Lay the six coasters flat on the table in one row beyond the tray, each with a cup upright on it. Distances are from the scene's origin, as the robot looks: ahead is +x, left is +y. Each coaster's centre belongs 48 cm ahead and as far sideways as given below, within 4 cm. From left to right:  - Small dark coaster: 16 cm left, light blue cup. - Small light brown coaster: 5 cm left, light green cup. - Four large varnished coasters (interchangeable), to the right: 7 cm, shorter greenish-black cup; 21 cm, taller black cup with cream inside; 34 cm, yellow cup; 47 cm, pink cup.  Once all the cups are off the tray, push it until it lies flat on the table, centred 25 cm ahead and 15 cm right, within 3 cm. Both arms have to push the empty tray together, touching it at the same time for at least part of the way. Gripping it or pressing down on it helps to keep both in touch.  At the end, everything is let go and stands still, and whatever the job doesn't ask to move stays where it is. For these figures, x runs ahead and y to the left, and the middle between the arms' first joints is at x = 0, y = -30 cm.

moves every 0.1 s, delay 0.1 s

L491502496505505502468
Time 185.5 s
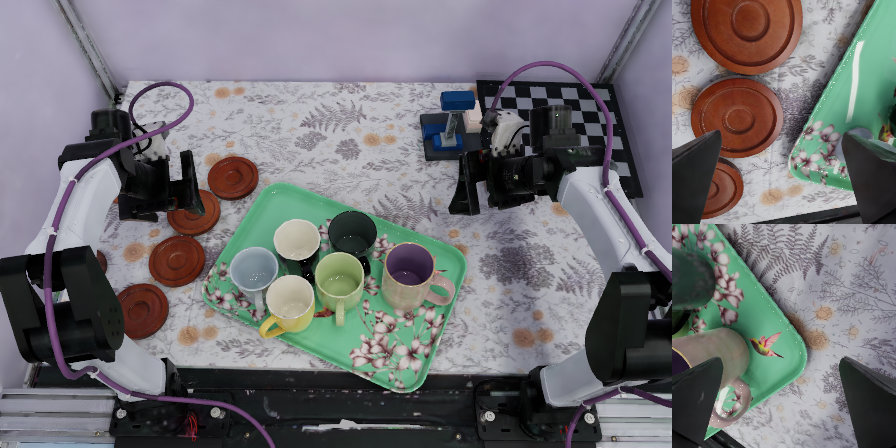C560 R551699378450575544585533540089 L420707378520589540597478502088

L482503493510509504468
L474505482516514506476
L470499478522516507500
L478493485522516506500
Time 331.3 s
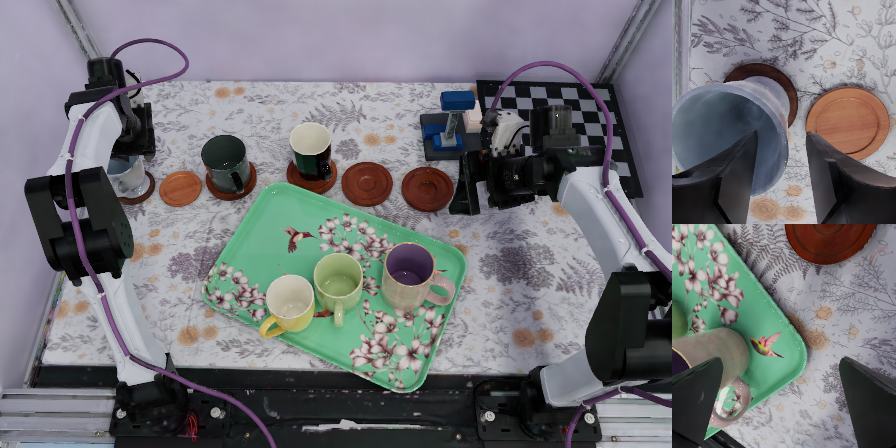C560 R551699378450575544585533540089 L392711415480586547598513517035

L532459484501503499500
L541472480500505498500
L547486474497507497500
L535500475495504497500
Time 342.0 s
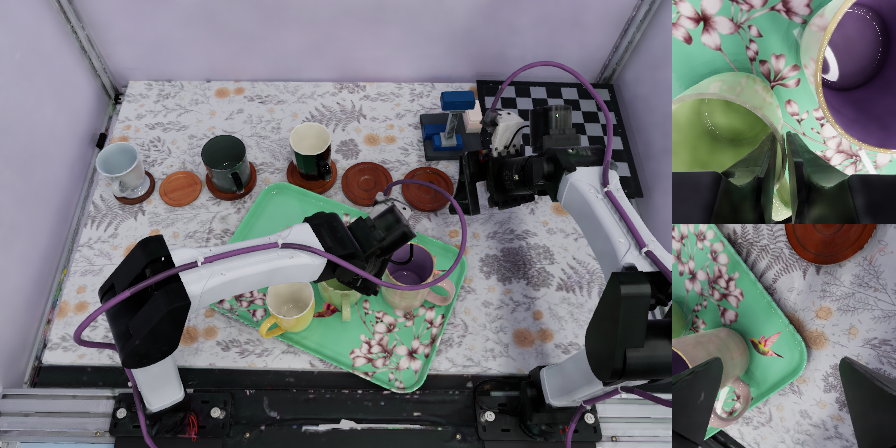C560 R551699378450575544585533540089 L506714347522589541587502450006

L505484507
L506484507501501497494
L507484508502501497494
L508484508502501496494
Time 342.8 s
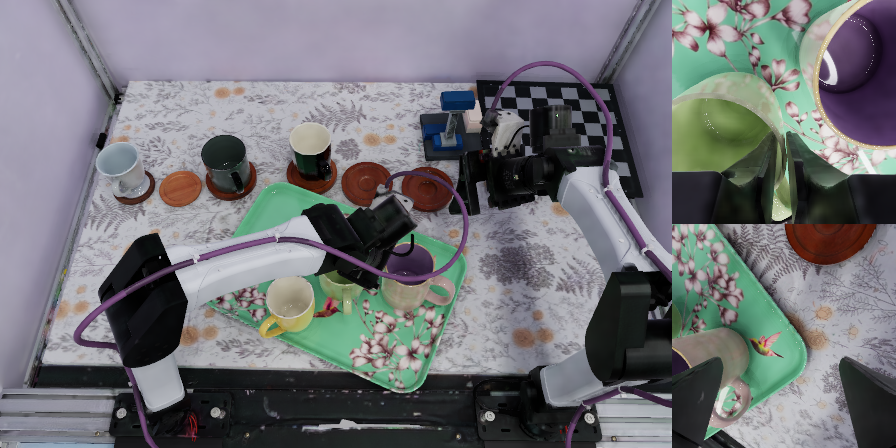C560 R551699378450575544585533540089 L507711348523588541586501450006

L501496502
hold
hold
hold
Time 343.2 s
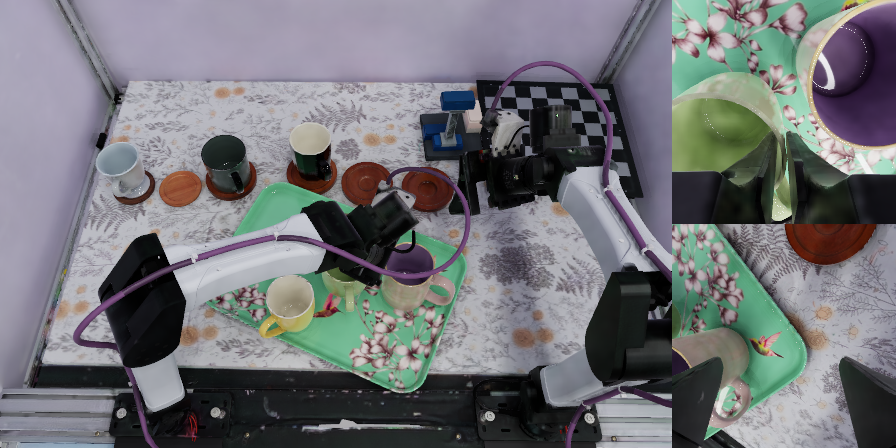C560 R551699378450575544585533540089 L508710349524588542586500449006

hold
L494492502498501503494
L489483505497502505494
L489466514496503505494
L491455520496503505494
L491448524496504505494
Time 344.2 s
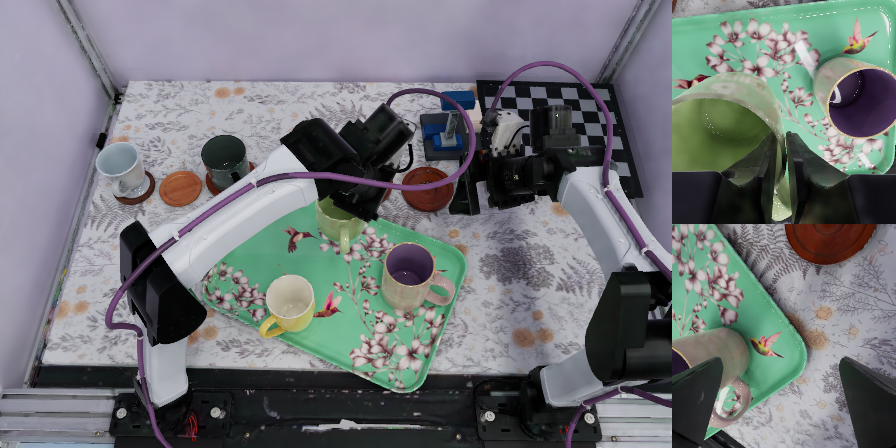C560 R551699378450575544585533540089 L505682365526587543585500448006

L458481504499507500494
L459494496499507500494
L458498486499508499494
L459496484501507497494
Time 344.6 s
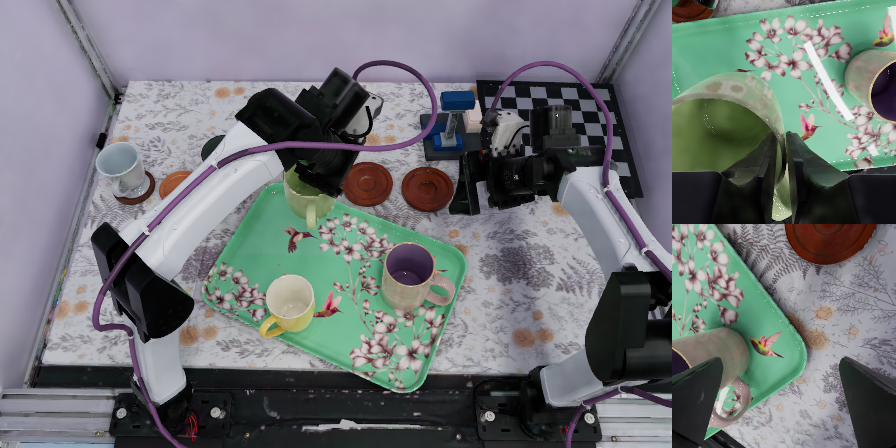C560 R551699378450575544585533540089 L490677370525588540584501445006

L460499483502507497494
L474499488502506496494
L476503492502507496494
L475507495502507496494
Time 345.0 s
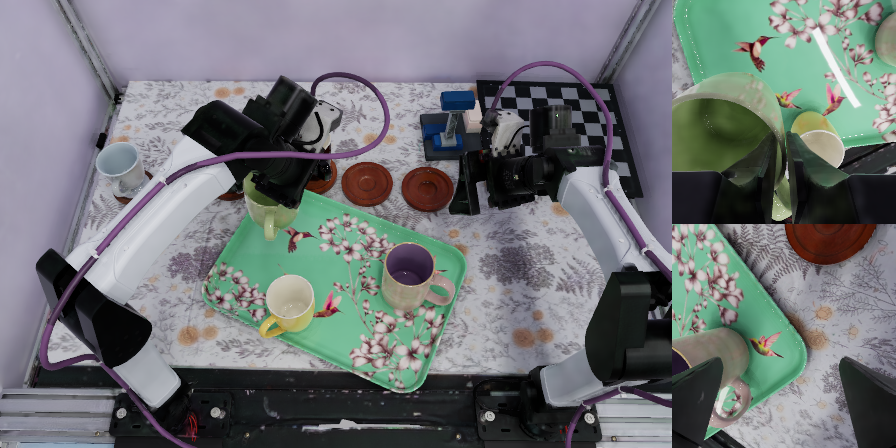C560 R551699378450575544585533540089 L477677365525588540582502443006

L468513493502508497494
L474508494502507497494
L475505498504507496494
L476506503504508495494
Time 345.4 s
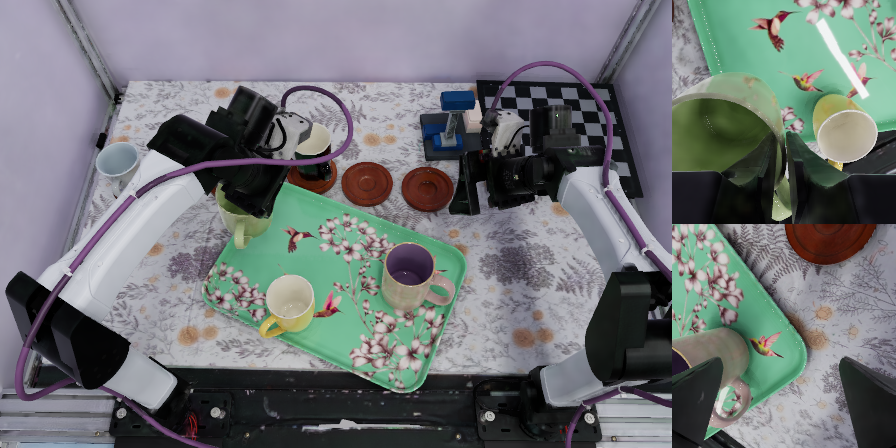C560 R551699378450575544585533540089 L465681363525589538581502441006

L469512505503508496494
L476510504502507496494
L479510508503507496494
L481510512504508496494
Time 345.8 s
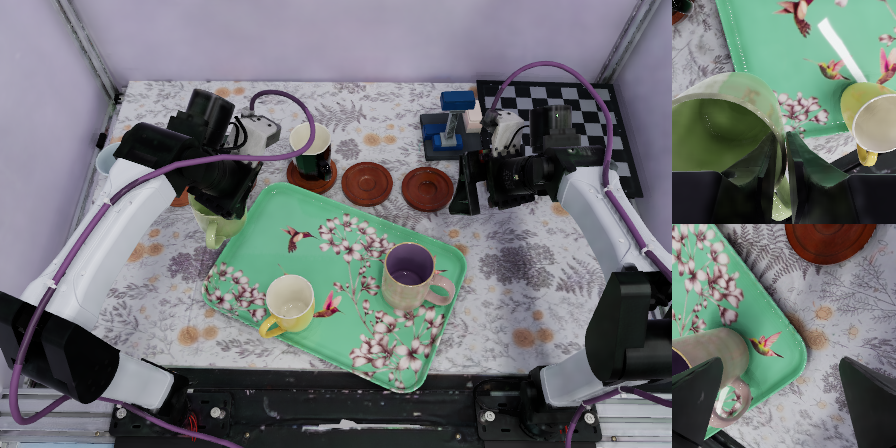C560 R551699378450575544585533540089 L453684365526589538580502440006

L475513516503507495494
L479510515503506496494
L481510518503506496494
L484514522502507496494
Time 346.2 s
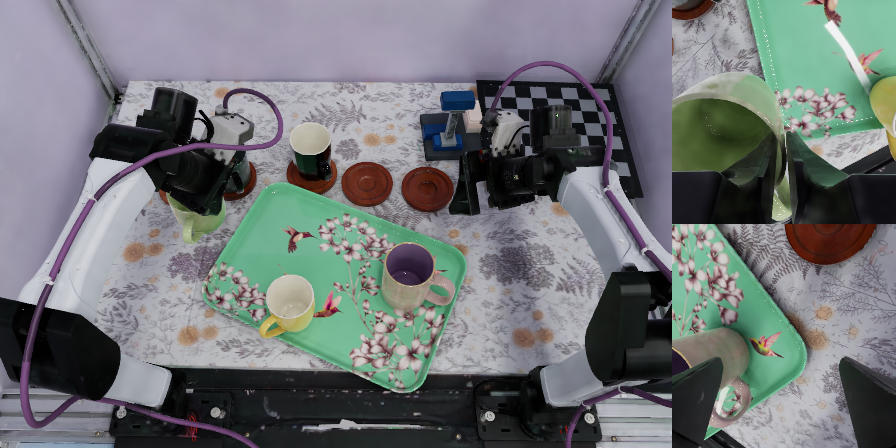C560 R551699378450575544585533540089 L442686369527588539580503440006

L481518527501506496494
L484517525500505496494
L486515529501505496494
L488510532503506496494
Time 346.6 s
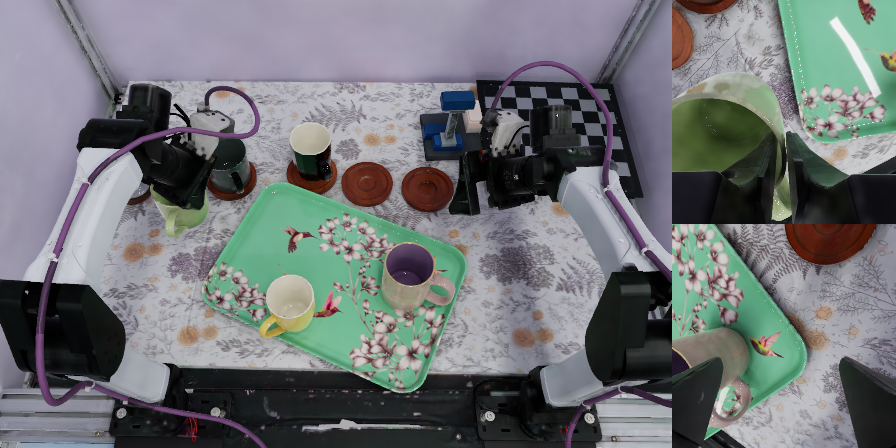C560 R551699378450575544585533540089 L434691374526589536580501439006

L485508539504505495494
L489505534505504496494
L489506535505505496494
L490508535505505495494
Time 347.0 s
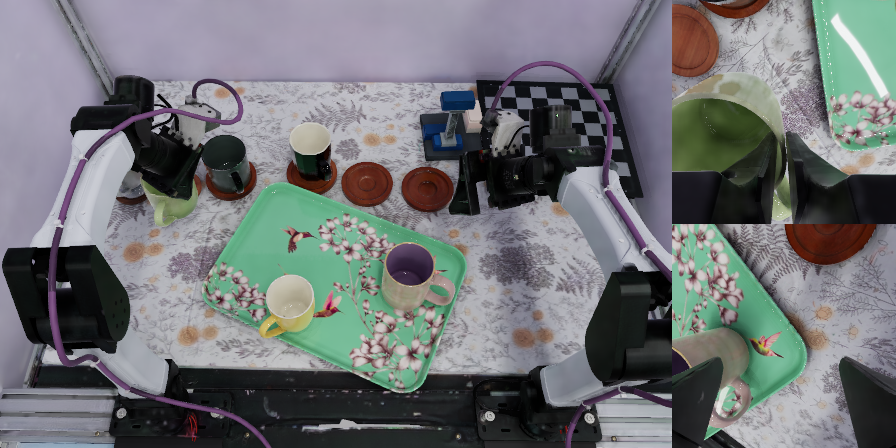C560 R551699378450575544585533540089 L427695382527590535579500439006

L487510540504505495494
L489510534504504495494
L491513533504504496494
L494515533504504495494
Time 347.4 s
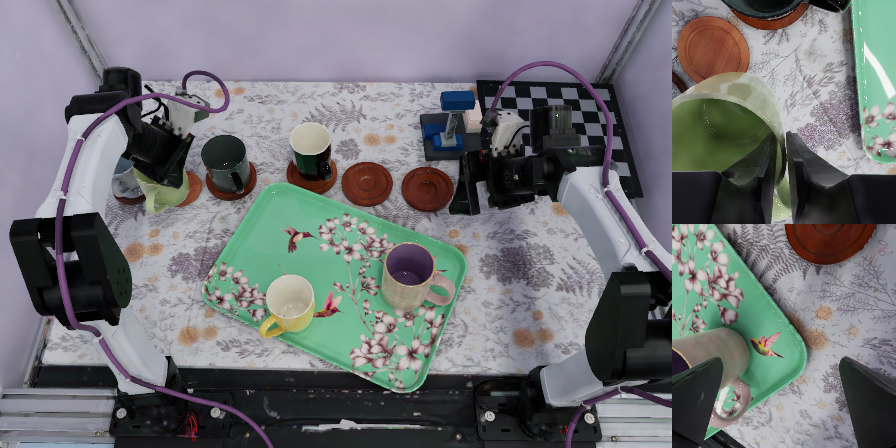C560 R551699378450575544585533540089 L420700391527590535579500438006

L494516537505504495494
L496513532505503495494
L500515525505503495494
L506513520505503495494
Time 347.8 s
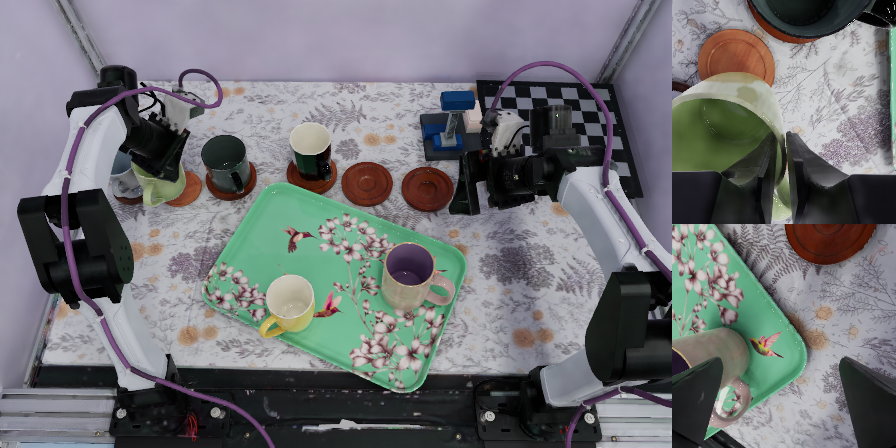C560 R551699378450575544585533540089 L416706399527590534578500438006

L508512520505503495494
L508514519504503495494
L509513515503503495494
L510511512503503495494
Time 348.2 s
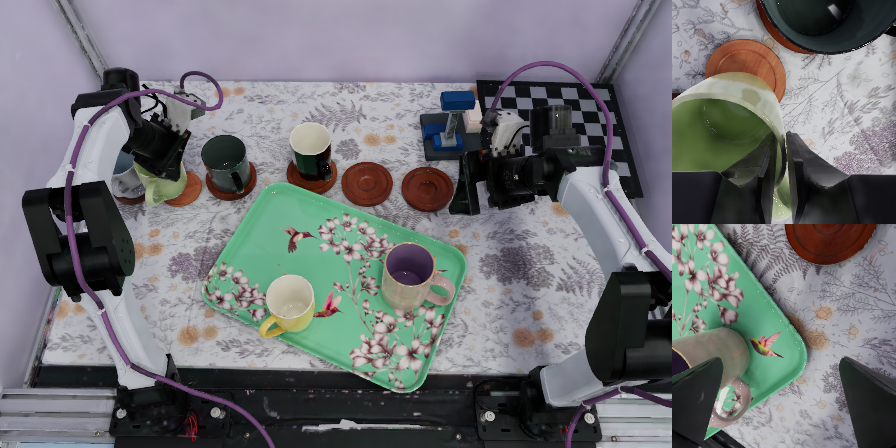C560 R551699378450575544585533540089 L415711402527590535578500437006

L511508510504502495494
L512508509503502495494
L513511506502502495494
L514515503501502494494
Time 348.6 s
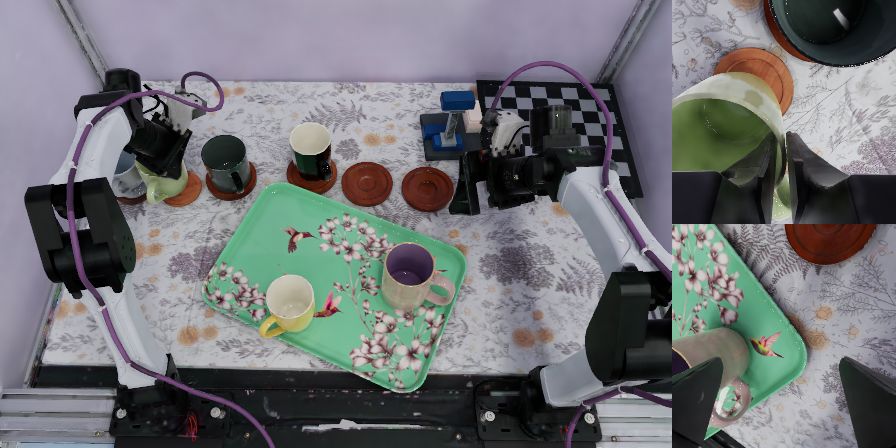C560 R551699378450575544585533540089 L415712405527589537578502437006

L515516502500502494494
L514515501500502494494
L514511501500502494494
L513509501500502494494
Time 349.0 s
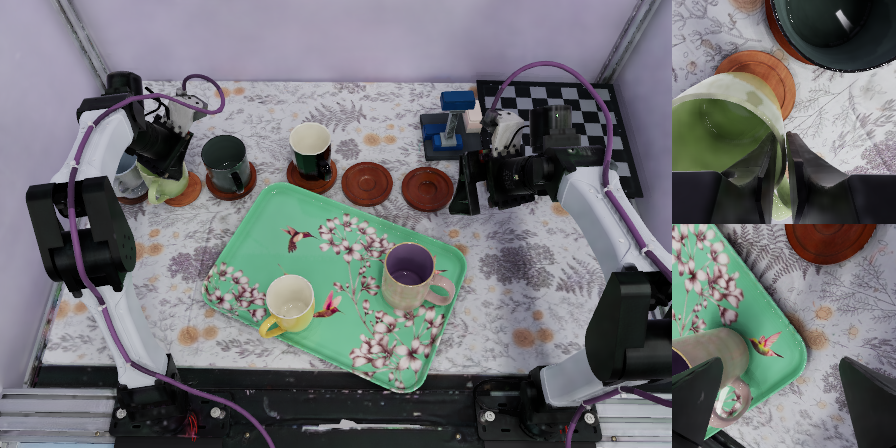C560 R551699378450575544585533540089 L414714405527589537578503437006

L514509500500502494494
L514508500500502494494
L514509500499502494494
L512507500499502495494
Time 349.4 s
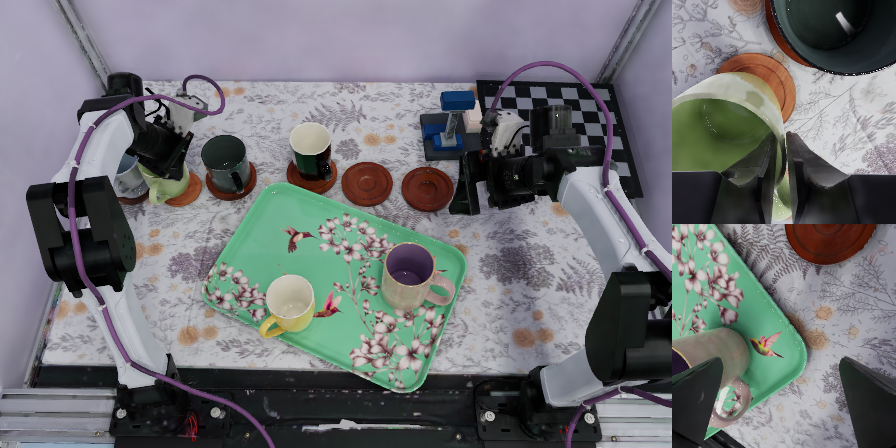C560 R551699378450575544585533540089 L415714405528588537578502437006

L509505500500501496494
L507502500
L505500499
L502497500
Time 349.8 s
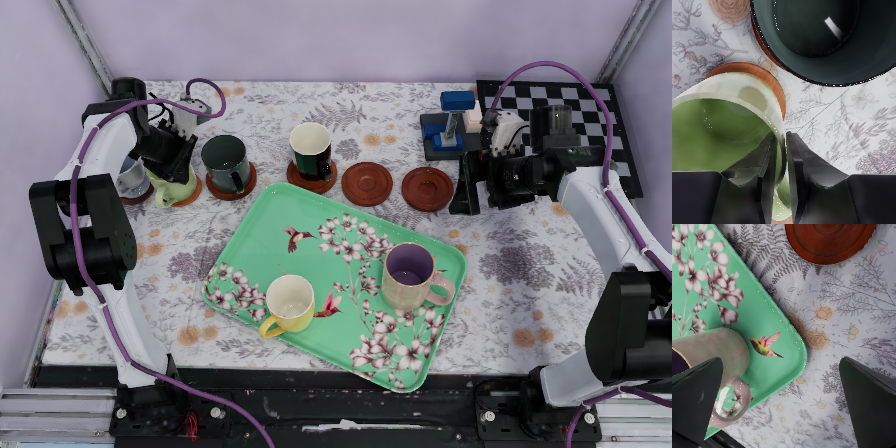C560 R551699378450575544585533540089 L417717405532588537577499436006

L501497500
L500497499
L500497499
L499497499
L499497499
L499497499
L500497499
L500498499
L499498499
L499498499
R494494498500504499460 L499498499500500501530
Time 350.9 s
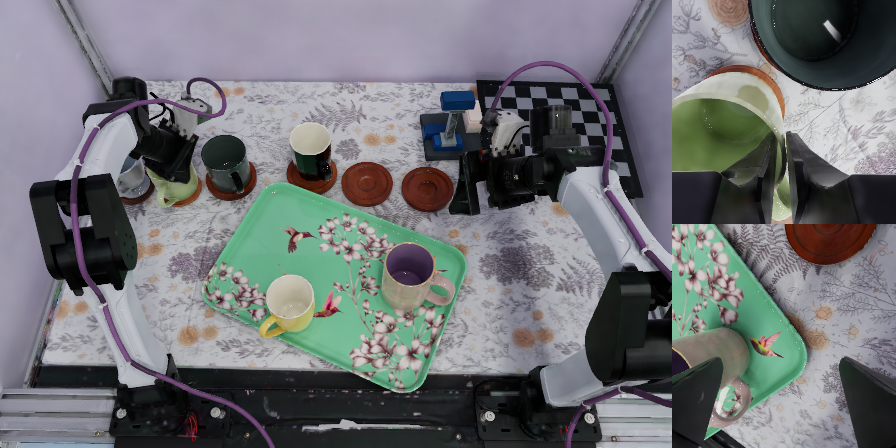C560 R551699378450575544585533540089 L418717405532587537577498436006

R489488496500507498460 L500498499500500501530
R476486490501509496460 L500491494499500501527
R467484486503510494485 L501485489
R470486486504510494490 L501485486
